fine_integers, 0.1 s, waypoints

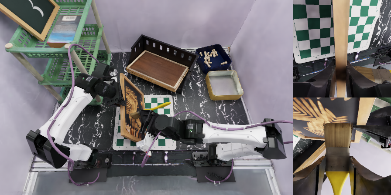R 148 36 225, 43 76 -50, 8 52 85, 37. L 217 134 217, 29 -39 -88, 7 -90 42, 14. Camera -183 15 948, 50 1 -86, -1 -100 -2
14798,3551,22539,3996,24204,13370,3721,21659,13398,21671,26873,1849,3723,1409

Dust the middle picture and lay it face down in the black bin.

14732,3583,22528,4044,24233,13480,0,20906,13618,21390,27035,1858,3215,0
